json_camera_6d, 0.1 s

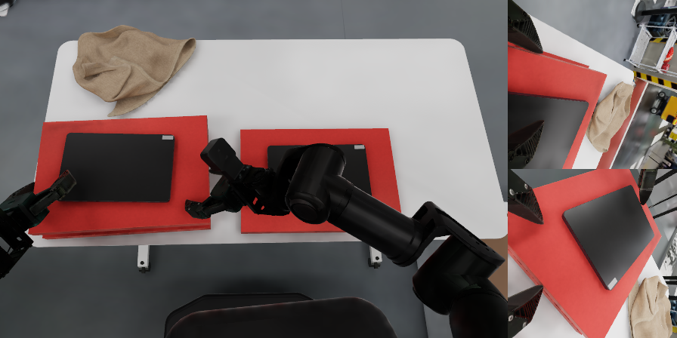R -135 41 843, -67 -1 75, 51 -73 45, 89. L -454 12 830, 5 -54 84, 93 -29 -24, 96. Camera 884, 2 -33 -95
{"right": {"position": [-0.135, 0.041, 0.843], "rotation": [-0.543, -0.681, -0.492, 0.511, -0.733, 0.450], "gripper": 0.089}, "left": {"position": [-0.454, 0.012, 0.830], "rotation": [-0.374, -0.789, -0.488, 0.926, -0.289, -0.243], "gripper": 0.096}}

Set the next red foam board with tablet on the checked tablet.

{"right": {"position": [-0.151, 0.046, 0.827], "rotation": [-0.523, -0.676, -0.519, 0.480, -0.737, 0.476], "gripper": 0.085}, "left": {"position": [-0.433, 0.009, 0.827], "rotation": [-0.374, -0.793, -0.481, 0.922, -0.264, -0.282], "gripper": 0.096}}
